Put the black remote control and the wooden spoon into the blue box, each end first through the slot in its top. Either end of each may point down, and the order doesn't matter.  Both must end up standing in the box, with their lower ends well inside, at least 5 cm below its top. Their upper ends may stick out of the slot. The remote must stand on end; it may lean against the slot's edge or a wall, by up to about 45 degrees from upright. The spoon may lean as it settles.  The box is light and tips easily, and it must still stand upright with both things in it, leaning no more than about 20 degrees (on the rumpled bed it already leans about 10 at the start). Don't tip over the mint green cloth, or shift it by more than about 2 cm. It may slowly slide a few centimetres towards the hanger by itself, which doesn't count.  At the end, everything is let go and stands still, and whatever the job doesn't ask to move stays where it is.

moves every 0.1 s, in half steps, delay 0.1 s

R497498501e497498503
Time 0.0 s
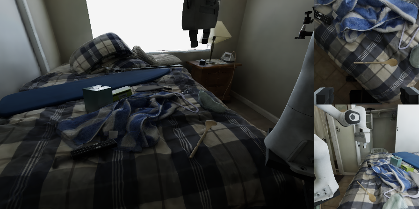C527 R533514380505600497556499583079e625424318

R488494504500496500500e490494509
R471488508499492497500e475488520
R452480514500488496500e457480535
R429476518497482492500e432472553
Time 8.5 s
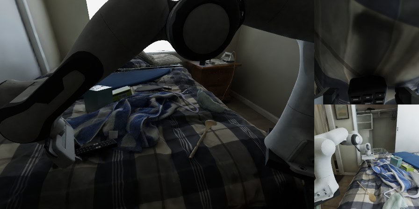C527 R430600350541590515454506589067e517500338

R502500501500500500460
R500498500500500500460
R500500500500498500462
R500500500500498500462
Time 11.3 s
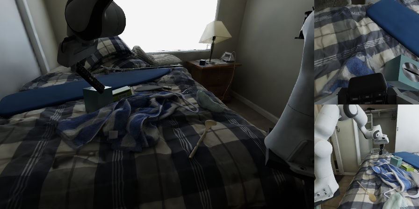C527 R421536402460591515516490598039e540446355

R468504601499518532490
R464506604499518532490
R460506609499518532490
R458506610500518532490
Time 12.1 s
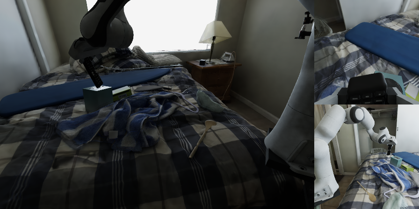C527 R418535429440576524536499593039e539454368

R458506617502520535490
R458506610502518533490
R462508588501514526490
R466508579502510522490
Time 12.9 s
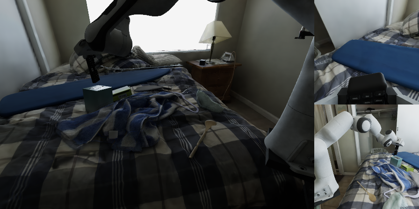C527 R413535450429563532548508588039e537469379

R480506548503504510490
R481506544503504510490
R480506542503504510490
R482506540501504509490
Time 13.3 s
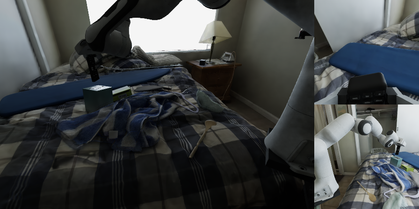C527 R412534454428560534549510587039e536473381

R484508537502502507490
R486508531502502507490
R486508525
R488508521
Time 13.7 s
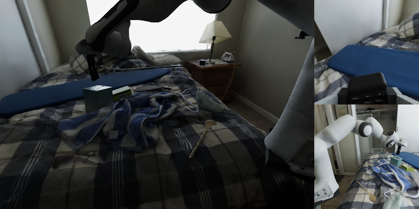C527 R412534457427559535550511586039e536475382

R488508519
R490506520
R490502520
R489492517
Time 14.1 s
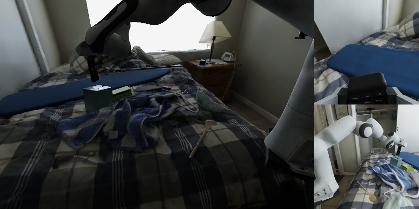C527 R411537458427559535550511586039e536478382

R491484514
R493480508
R496484500
R497492497
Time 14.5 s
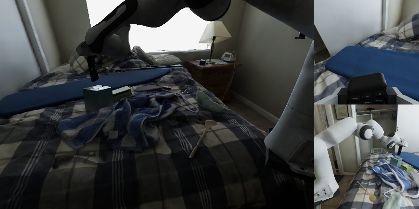C527 R410536460426557536550511586039e535480382

R500500496
R501502496
R503502497
R503502497
R503502499
R503502499
R503502499
R504502500
R504502500
R504502500
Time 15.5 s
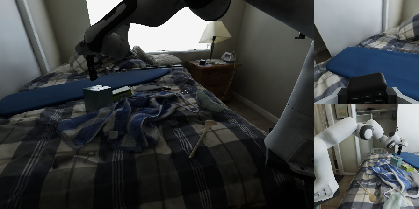C527 R410535460426557535550511586039e535480382

hold
hold
hold
R501496498
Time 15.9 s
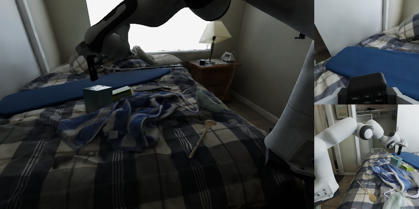C527 R410536460426557535550511586039e535480382

R501496498
R502522488
R503550475
R504576472
R504592472
R503576482
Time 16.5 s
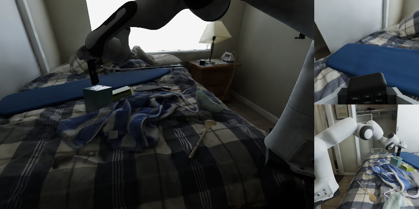C527 R411542457427559535550511586039e534481382

R502576488
R501578492
R500562496
R499564497
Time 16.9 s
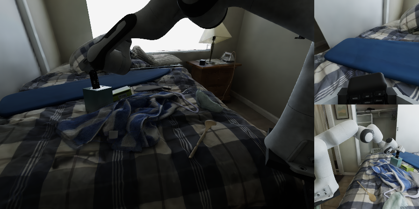C527 R412554453428560535550511586039e533486382

R498560499
R496556500504498506490
R494542504504498506490
R493536508504500506490
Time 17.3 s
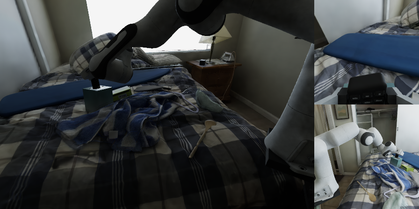C527 R414564451428560535550511586039e533491383

R492530510504500506490
R490526509504500506490
R489524506506498507490
R487522506506498507490
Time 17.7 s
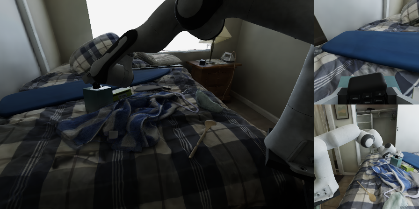C527 R415568451428561535551511586039e533494383

R487520506505500508490
R491520507503500508490
R491520507504500506490
R491514507504500506490
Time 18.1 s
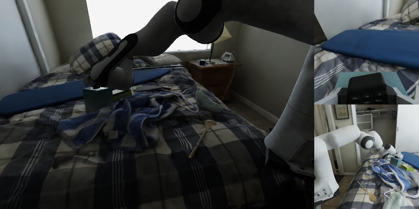C527 R414571450428560535551511586039e533497383

R490508509506500507490
R488502508506498507490
R488500508506498507490
R488500508504498506490
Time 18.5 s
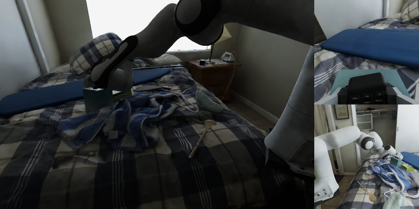C527 R415573450428560535551511586039e533498383

R490502509504500506490
R492502510504500506490
R496500511
R497498507
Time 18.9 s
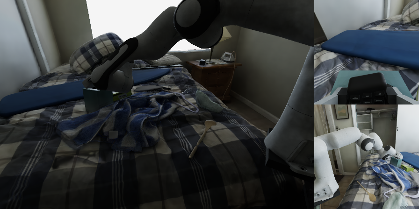C527 R414573450427559535550510586039e533501383

R498496506
R497494501
R497496497
R498498495
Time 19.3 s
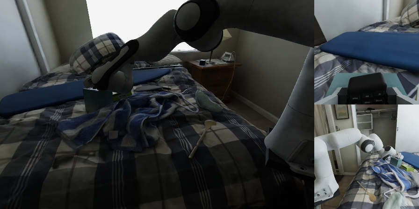C527 R413573452426557536550510586039e533503383

R500500496
R500500496
R500500496
R500500496
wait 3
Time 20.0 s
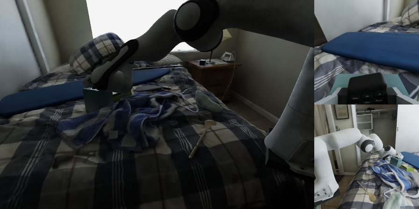C527 R413573451426557536550510586039e533503383

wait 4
R503500499498500499518
R503500499498500499518
R503500499498500499518
hold
hold
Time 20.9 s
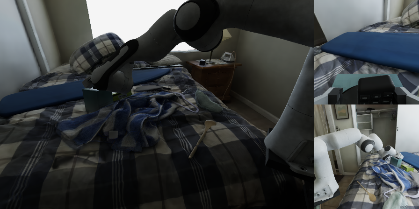C527 R413573451426557536550510586057e533503383

hold
hold
R517476494496504499500
R533450487494508498500
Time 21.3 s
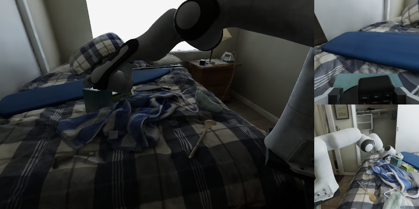C527 R413573451426558536550510586057e533500383

R559426473484520496500
R581412461477530493500
R596422451474536490500
R605434444475536488500
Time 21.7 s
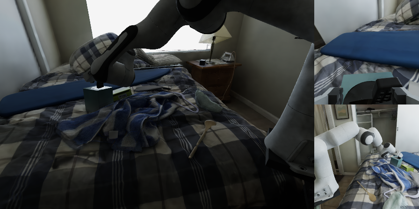C527 R419565449430561537557516581057e534486382

R601452444478532490500
R602470445478532491500
R602482445478532491500
R595488448479530492500
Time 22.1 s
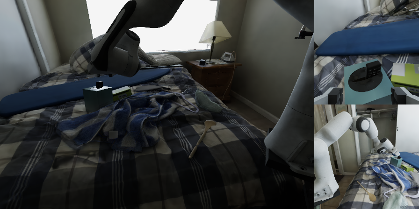C527 R432557443440569540570522568057e535467375

R592490445479530492500
R589494442478530491500
R582496443477528493500
R580498441477528493500
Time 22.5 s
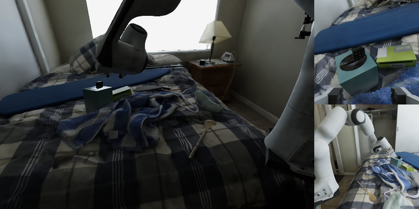C527 R446557437449576541581525554057e537456367

R582502442477528493500
R576504446479526494500
R576506446479528494500
R577508444479528494500
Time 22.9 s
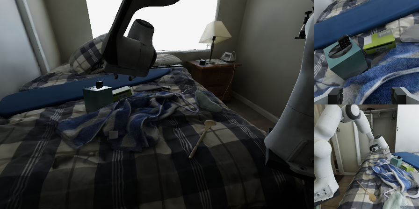C527 R459558431458582538588527538057e539448359

R570508445479526494500
R571510444478526496500
R573510444478528496500
R569510449480526497500
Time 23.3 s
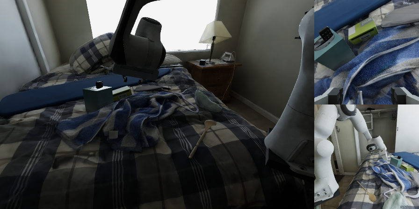C527 R471560424467588534594527522057e541443351

R569510447481528495500
R570512445479528494500
R564512450481526495500
R565514448481526495500
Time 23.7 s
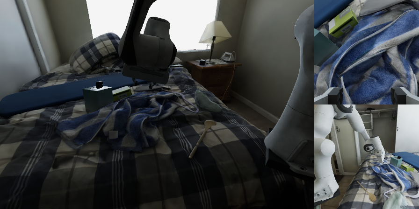C527 R484563418475593528597525505057e544439346

R567514448480528497500
R561514453480526497500
R562514451480526497500
R564516452480528497500
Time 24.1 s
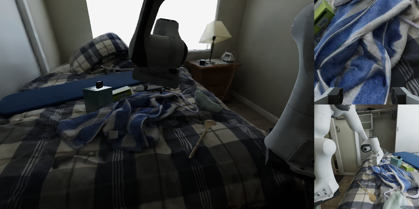C527 R496567411482596521597521488057e547436343

R558514454482526497500
R558516454481526495500
R560518455481526495500
R555518457482526495500
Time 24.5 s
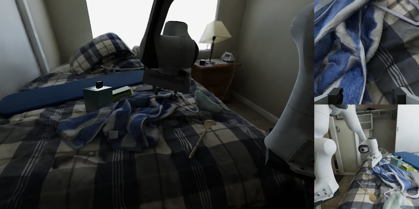C527 R508570405488599512595515472057e550433342

R557520458482526497500
R558522456482528497500
R554522461482526497500
R555524463482524497500
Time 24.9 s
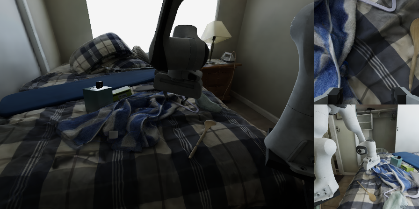C527 R520575398493600502590507457057e553432342

R556526466482524497500
R551528466484522498500
R552530464492514499500
R554534465497506501500
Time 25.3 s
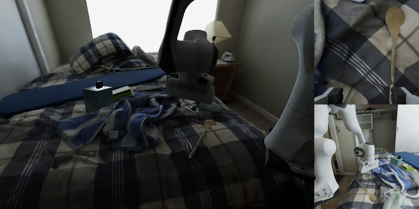C527 R531579392496600493583500445057e553431344

R553536467
R541530482504496501500
R534528489506494500500
R527528496507494498500
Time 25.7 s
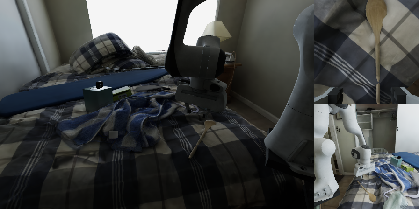C527 R541583385494599489581499441057e553432345

R523528496508494497500
R520526499508492497500
R515524501508492497500
R511522504508492497500
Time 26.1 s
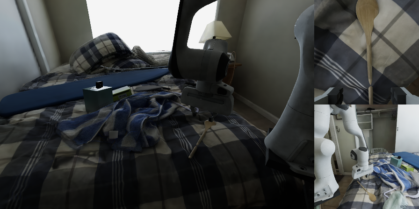C527 R545585382493599489581499441057e552433346

R509522505508494497500
R509520505508494497500
R507520505506494496500
R507520505506494496500
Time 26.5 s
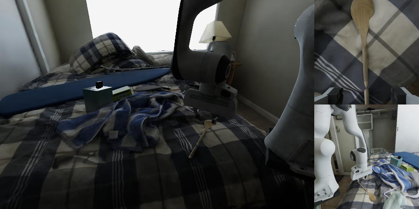C527 R548587381493599490581500441057e550434346

R502518507506494496500
R497516507505494498500
R494514510505494498500
R492512510505494498500
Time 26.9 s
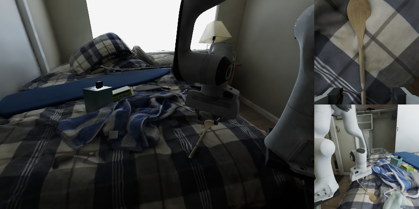C527 R550587381494599491581500442057e549435346

R490512509505494498500
R490512509505494498500
R489512511505496498500
R491510512505496498500
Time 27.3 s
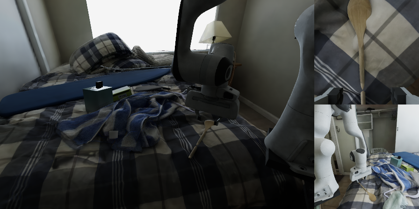C527 R550588381494599491582500443057e549435346

R494508510
R497504507
R499500504
hold
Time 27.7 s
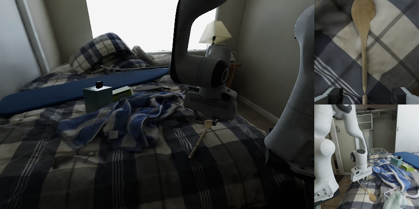C527 R549589382495600493583500444057e546437346

hold
R501496498
R501496498
R501496498
R501496498
R501496498
R501496498
R501496498
R498526499509500493500
R496554500520500486500
R495580502527498480500
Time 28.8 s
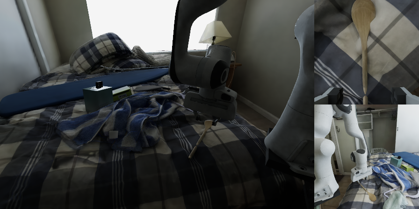C527 R549590382495600495582501443057e545439346

R495596502526496476500
R498596506524496477500
R500588511518496481500
R501576515511496487500
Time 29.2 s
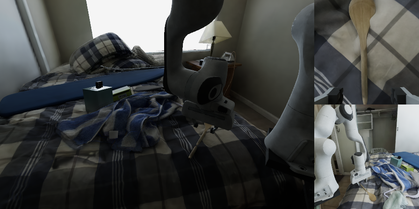C527 R548599380502600505582501443057e534449340

R501562520508496490500
R499550519506498496500
R497542514
R494538510
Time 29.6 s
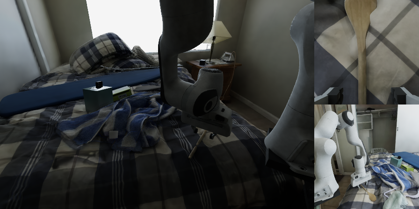C527 R549606381507599509582500443057e528459336

R495536509
R495536509
R495534507
R495528507
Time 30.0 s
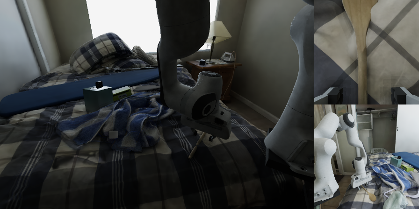C527 R549609382507599509582500443057e526462336

R495522507
R495518509
R495514507
R497512507
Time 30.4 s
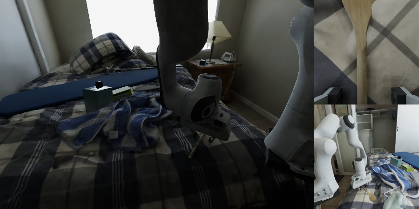C527 R548611382507599509582500443057e525464335

R500508506
R500504504
hold
hold
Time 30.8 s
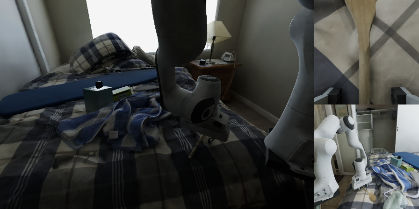C527 R548612383507599510583500444057e524467333

hold
hold
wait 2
R499502497500500500460
R499506497500500500460
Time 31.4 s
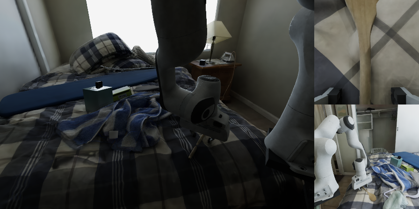C527 R548612383507599510583500444049e524467333

R499504497500500500460
R500504500500500500481
R500504500500500500487
R500504500500500500487
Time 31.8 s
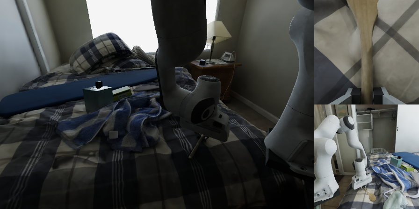C527 R548612383506599510583501444013e524466333

R500504500500500500487
R500504500
R495468502
R489434506
R481388510496510509490
R474350512493520519490
R467322513489528530490
R477354509488522525490
